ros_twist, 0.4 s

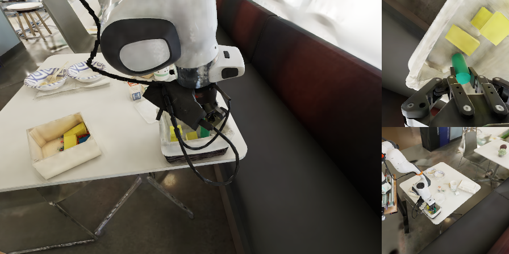R 486 -454 65, 24 -13 -96, 46 89 0, 29. Camera 114 -511 408, 70 18 -69, 28 -96 2

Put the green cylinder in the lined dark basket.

twist: {linear: {x: 0.000, y: -0.002, z: 0.000}, angular: {x: -0.01, y: -0.02, z: 0.01}}
gripper: {position: 0.042}
